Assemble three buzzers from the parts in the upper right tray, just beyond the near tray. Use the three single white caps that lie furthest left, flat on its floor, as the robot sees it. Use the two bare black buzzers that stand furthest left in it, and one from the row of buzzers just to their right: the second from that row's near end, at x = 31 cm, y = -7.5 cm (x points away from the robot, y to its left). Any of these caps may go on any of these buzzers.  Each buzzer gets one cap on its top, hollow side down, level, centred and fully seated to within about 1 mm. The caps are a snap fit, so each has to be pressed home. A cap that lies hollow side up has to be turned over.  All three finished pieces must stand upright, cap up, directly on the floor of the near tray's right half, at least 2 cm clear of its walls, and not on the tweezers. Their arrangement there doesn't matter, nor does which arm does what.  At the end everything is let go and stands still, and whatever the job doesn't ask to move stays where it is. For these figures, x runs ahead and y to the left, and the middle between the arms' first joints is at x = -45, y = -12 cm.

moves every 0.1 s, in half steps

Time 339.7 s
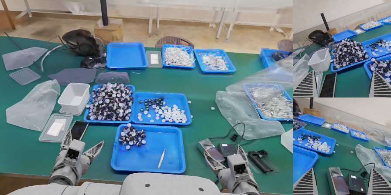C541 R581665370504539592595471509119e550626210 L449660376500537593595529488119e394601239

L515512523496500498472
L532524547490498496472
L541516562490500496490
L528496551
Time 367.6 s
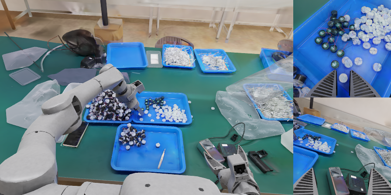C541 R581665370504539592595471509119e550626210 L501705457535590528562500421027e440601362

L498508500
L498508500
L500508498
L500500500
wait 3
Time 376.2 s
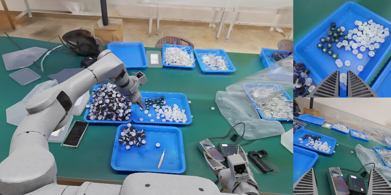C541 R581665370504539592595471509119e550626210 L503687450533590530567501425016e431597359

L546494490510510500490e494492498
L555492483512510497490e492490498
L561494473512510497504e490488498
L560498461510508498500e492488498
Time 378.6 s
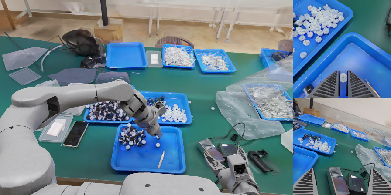C541 R581665370504539592595471509119e550626210 L524698413533590528564500423016e426592358

L500504500
L500508500500500500490
L500508498
L500510498500500500504
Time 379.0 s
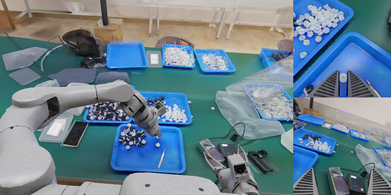C541 R581665370504539592595471509119e550626210 L524699413533590529564501423016e426592358

L500512498
L502512496500500500490
L502510498
L500512498500500500504
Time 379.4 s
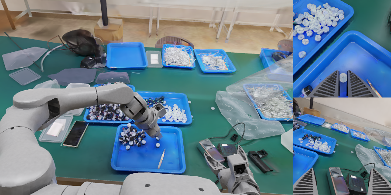C541 R581665370504539592595471509119e550626210 L524701413533590529564501423016e426593358

L500510498
L500508496498500500490
L500508498
L500508498500500500504
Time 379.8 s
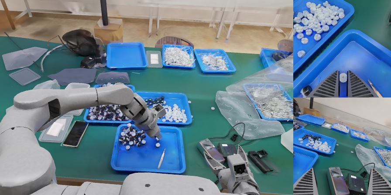C541 R581665370504539592595471509119e550626210 L524702413533590529564501423016e426594358

L500506498
L500506496
L500506496498500500490
L500506496
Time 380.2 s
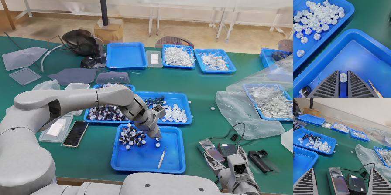C541 R581665370504539592595471509119e550626210 L524703413533590529565501424016e427594358

L500506498500500500504
L500506496
L500500500500500500490
hold
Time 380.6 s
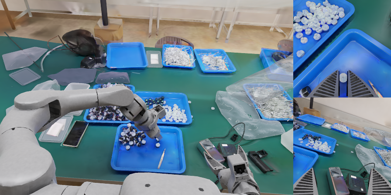C541 R581665370504539592595471509119e550626210 L524703414533590529565501424016e427594358

L500500500500500500504
hold
L500500500500500500514
L500500500500500500513
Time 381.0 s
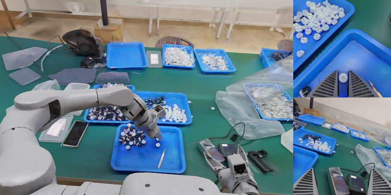C541 R581665370504539592595471509119e550626210 L524703414533590529565501424024e427594358

L500498500500500500508
L500494500
L500476498
L500460498
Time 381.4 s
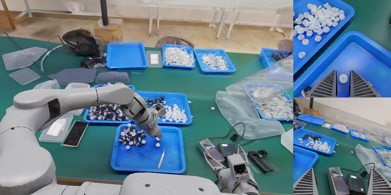C541 R581665370504539592595471509119e550626210 L525700414533590529565501424028e426592358

L487432515
L472410533
L479440527
L490480508
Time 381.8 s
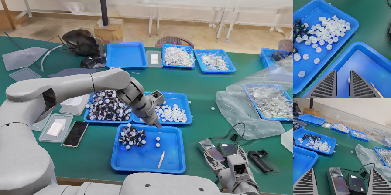C541 R581665370504539592595471509119e550626210 L522687419533589530565502424028e424586358

L498500494
L498502494
L498502494
L498502494
L500502494
hold
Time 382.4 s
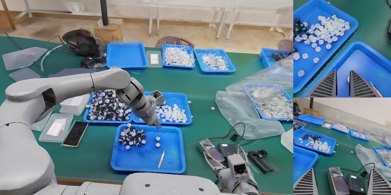C541 R581665370504539592595471509119e550626210 L521687418533590529565501424028e424586358

hold
hold
L486510541502484498500e502514500
L442536627506450494500e504546500
L388566673506422492500e508572498
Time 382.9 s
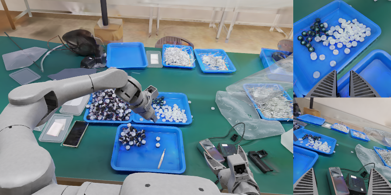C541 R581665370504539592595471509119e550626210 L512691436528588540581501441028e425590358

L382578624502434496500e506566496
L440550545498470500500e506534498
L492516506498492500500
L506500502
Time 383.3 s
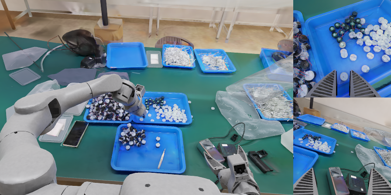C541 R581665370504539592595471509119e550626210 L501699446519588544591501459028e426597357

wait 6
L500502502
L500508502
L502510502
L500510502
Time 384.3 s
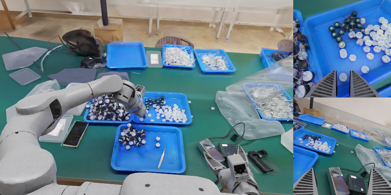C541 R581665370504539592595471509119e550626210 L501700446519588544592500460028e426598357

L500512502
L500512502
L500512502
L500512502
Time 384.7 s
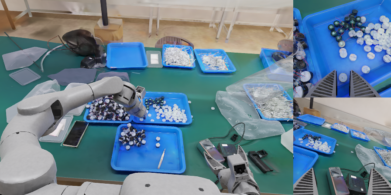C541 R581665370504539592595471509119e550626210 L502702446519588544592500460028e427598357

L500512502
L500512502
L500508502
L500508502
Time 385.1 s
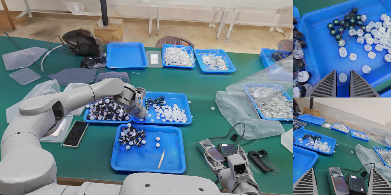C541 R581665370504539592595471509119e550626210 L502704446519588544592500460028e428599358

L498508502
L498510500
L498508500
L498508500
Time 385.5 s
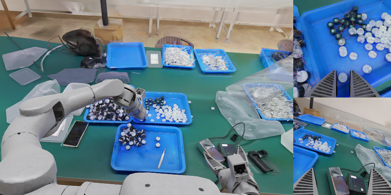C541 R581665370504539592595471509119e550626210 L502705446519588544592500460028e428600358

L498506502
L500506502
L500500500
L500500500
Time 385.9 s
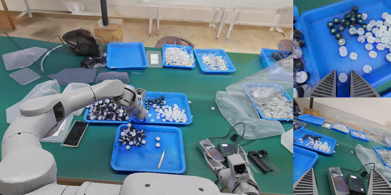C541 R581665370504539592595471509119e550626210 L502705447519588544592500460028e428600358

hold
hold
L498500500500500500482
L498500500500500500482
L498500500500500500493
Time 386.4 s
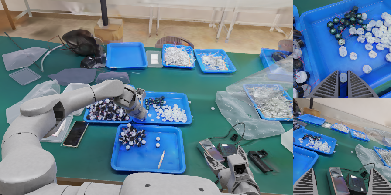C541 R581665370504539592595471509119e550626210 L502705447519588544592500460017e428600358

L500500500500500500494
L500500500500500500494
hold
R481494523504490510487 L500472500502502498490
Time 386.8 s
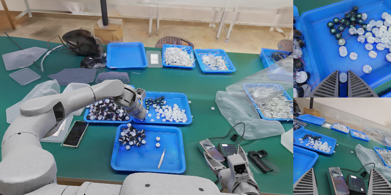C541 R580665371502539592596472510115e551627211 L502704447519587544592500460017e427600357

R462490548511480520487 L502444498504504494490
R474490539509486516495 L502454500504502496490
R476486539509486520489 L508460494510508490490
R466488546507484528488e530566551 L519450485517516479490
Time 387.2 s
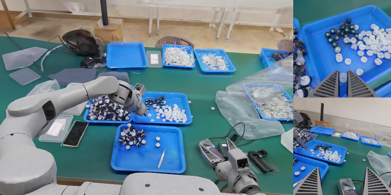C541 R573663379485532594597486520095e554639220 L505694446528583548589496454017e420598354

R464488552508484532484e531570561 L515450485521516473490
R464488548506484534490 L515458481521516473490
R468488546504486536486 L515462481519516475490
R470486545502486536491 L515462481517516477490
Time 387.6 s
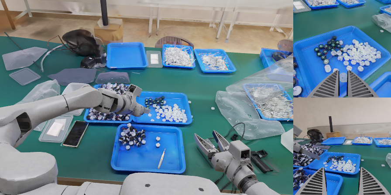C541 R566661387468524592595510531073e558651233 L509685442550568554580487442017e407599344

R472488543500486536488 L513464485517514479490
R474488541498488534492 L513466485517512479490
R474488539496488534488 L515466485517512479490
R474488539494488536492 L515468485517514479490
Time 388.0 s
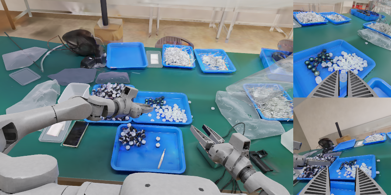C541 R560660395454516587586535538056e560660248 L513677439565552556572483432017e401601337

R476488537492488536489 L515468485515514481490
R478488535492488536493e517524573 L513470487515512481490
R478488533492488534490e517520573 L512472489515510481490
R480494535490488533493 L510476490513510483490
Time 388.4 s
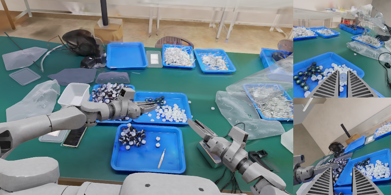C541 R555658401444509582570558542041e562665263 L516670436576536554562482424017e400604334

R478490533488486535493 L512476489513510485490
R479486531486486535500 L514474489513510483490
R479486531486488533500 L515474487513512483490
R477488531486488533500e517502569 L516476489513512483490
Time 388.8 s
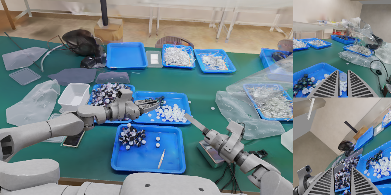C541 R552657406436503577552575541036e563666277 L518665434583524551555483418017e400608333

R479488531484486533500e521498565 L516476489513510483490
R483496529483486531500 L516474489513510483490
R483490529481486531500 L516474489511510485490
R481490529479486529500 L516476491511510485490
